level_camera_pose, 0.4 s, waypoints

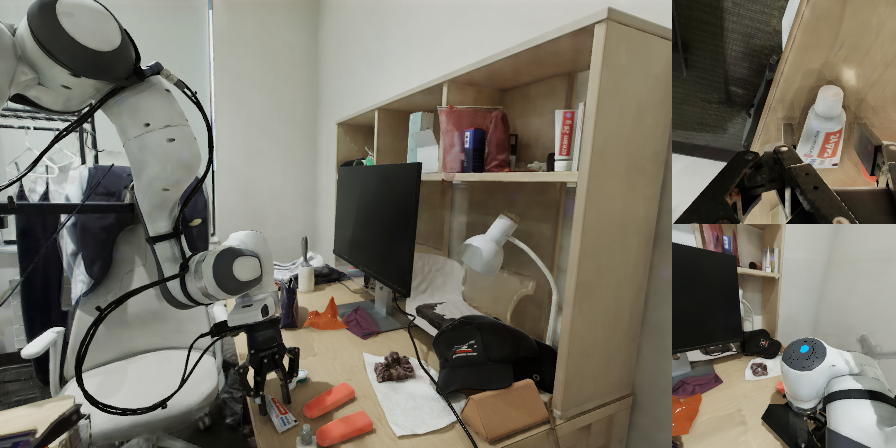R -112 440 598, 21 94 -26, 77 0 64, 48. Camera 461, 0 13 99, 100 -2 0
R472610400521594474577500564048

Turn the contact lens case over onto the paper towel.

R475599412533587464573501568074
